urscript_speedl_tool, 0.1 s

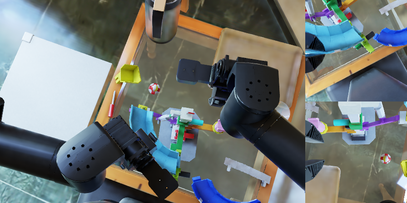R 169 880 192, -5 100 1, 16 -1 99, 31. L -23 870 25, 11 99 -8, -76 3 -65, 4. Camera 1086, 0 98 19, 100 0 0

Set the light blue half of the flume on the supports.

speedl(in_tool([0.000, 0.000, 0.000, 0.00, 0.00, 0.00]), a=5) # right
rq_move(170) # right
speedl(in_tool([-0.011, -0.010, 0.003, 0.00, 0.00, 0.00]), a=5) # left
rq_move(255) # left
